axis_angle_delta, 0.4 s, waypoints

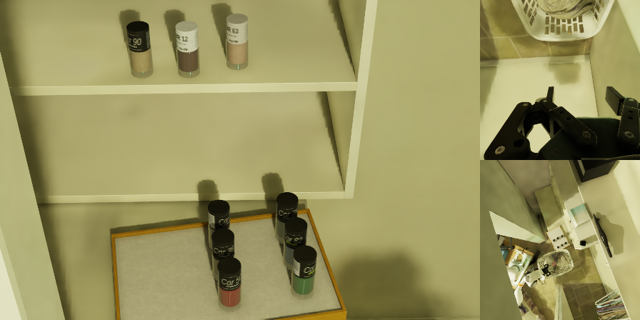R 285 -428 686, 46 -48 -75, 72 69 0, 73. Camera 169 65 1504, 57 -52 -63, -68 -74 -1

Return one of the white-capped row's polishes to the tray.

position: 6.0 -0.8 12.0; rotation: -0.60 -0.70 0.38 6.9; gripper: 6.2
